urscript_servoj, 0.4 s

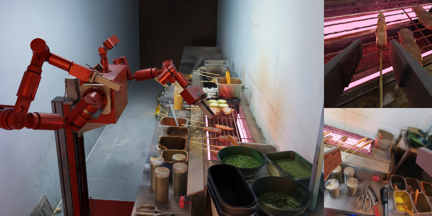R joints 138 33 -45 -106 125 100 20, 181 -484 531, 93 -2 -38, 10 -96 27, 94. L joints -17 107 2 -67 -64 62 -77, 547 -95 283, 66 -40 -64, -39 -91 16, 33. Camera 477 -1712 904, -10 93 -34, 99 11 0
servoj([2.4103, 0.5826, -0.7916, -1.8459, 2.1867, 1.7416, 0.3570]) # right
rq_move(0) # right
servoj([-0.2963, 1.8688, 0.0347, -1.1748, -1.1125, 1.0880, -1.3406]) # left
rq_move(167) # left

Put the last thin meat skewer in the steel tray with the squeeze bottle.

servoj([-0.2964, 1.8898, 0.0392, -1.1150, -1.1328, 1.0663, -1.3025]) # left
rq_move(171) # left
